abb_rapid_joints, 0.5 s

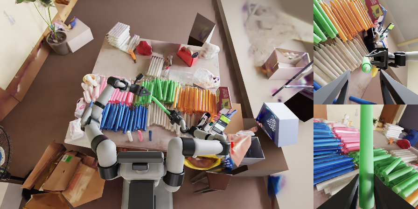R joints -37 67 -76 -99 33 -38 3, 431 -147 193, 68 71 -16, 73 -64 25, 22. L joints -48 28 -29 -87 72 70 -32, 505 -10 321, 0 -87 -50, -59 -40 70, 46. Camera -158 -49 1376, 48 -2 -88, 0 -100 2
T_ROB_R: MoveAbsJ [-37.1,66.9,-76.2,-98.9,32.8,-38.2,2.6], vmax, fine, tool0;
T_ROB_R: g_MoveTo 21.7;
T_ROB_L: MoveAbsJ [-47.7,27.8,-29.4,-86.6,72.2,69.9,-32.1], vmax, fine, tool0;
T_ROB_L: g_MoveTo 45.7;

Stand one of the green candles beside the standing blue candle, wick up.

T_ROB_R: MoveAbsJ [-37.1,67.0,-76.1,-99.1,32.8,-38.1,2.6], vmax, fine, tool0;
T_ROB_R: g_MoveTo 11.8;
T_ROB_L: MoveAbsJ [-44.1,25.9,-31.8,-89.4,75.0,67.3,-24.5], vmax, fine, tool0;
T_ROB_L: g_MoveTo 47.2;
